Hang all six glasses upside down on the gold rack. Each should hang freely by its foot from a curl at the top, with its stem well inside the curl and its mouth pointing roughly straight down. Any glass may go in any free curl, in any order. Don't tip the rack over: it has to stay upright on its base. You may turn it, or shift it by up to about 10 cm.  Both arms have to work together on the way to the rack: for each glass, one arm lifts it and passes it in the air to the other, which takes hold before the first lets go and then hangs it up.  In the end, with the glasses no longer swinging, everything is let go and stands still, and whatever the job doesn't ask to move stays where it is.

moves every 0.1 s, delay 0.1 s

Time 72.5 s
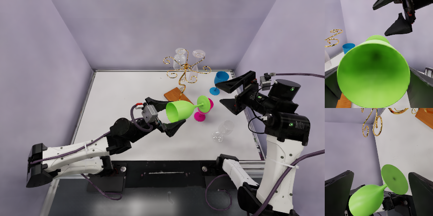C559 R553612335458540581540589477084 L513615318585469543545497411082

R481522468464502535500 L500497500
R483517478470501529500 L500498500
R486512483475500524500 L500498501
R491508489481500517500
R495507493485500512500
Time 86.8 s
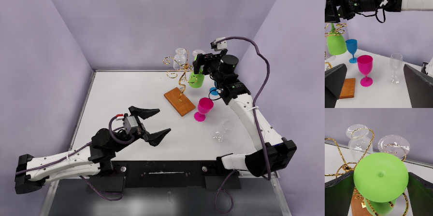C559 R544618389474510596596500526075 L499618310584467543545497411085

R517518482494505500490
R520517484494506500490
R521518485494506500490
R522519487494507499490
R522520487494507499490
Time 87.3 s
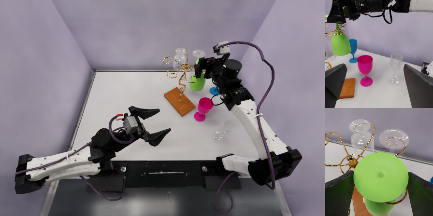C559 R546617385475510596597500525075 L499618310584467543545497411085

R519520488494506500490
R518520488494505500490
R520519491494505499490
R521519493494505499490
R520512500496505499490
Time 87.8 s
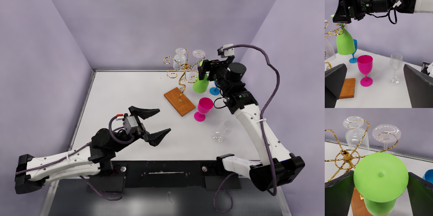C559 R551617382478509597598500522075 L499618310584467543545497411085

R518507507498504499490
R515507510498503499490
R513507513498503499490
R504505514
R497501514
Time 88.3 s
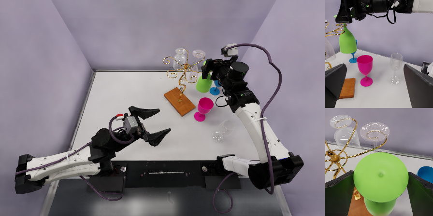C559 R555619384483511598598501517075 L499618310584467543545497411085

R492498511500499499490
R490497509501497498490
R493497504501498499490
R498497502
R500498500
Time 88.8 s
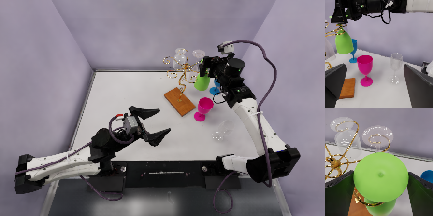C559 R553620388481511598598500519075 L499618310584467543545497411085

R501498500
R501498500
hold
hold
hold
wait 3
